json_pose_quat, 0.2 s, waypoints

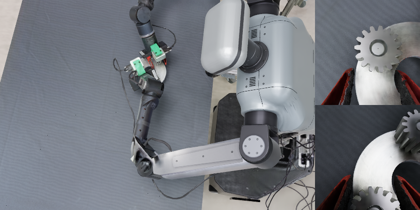R 317 -147 53, -38 55 -75, 83 56 -1, 44. L 387 -85 49, 30 -49 -81, -84 -54 2, 44. Camera 263 444 1408, 3 -29 -96, -99 -11 0
{"right": {"position": [0.317, -0.147, 0.053], "rotation": [0.317, -0.442, -0.823, -0.164], "gripper": 0.044}, "left": {"position": [0.387, -0.085, 0.049], "rotation": [0.152, 0.838, -0.452, 0.264], "gripper": 0.044}}

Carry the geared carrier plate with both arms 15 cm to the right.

{"right": {"position": [0.322, -0.165, 0.059], "rotation": [0.316, -0.447, -0.820, -0.169], "gripper": 0.027}, "left": {"position": [0.390, -0.101, 0.054], "rotation": [0.151, 0.834, -0.456, 0.273], "gripper": 0.027}}
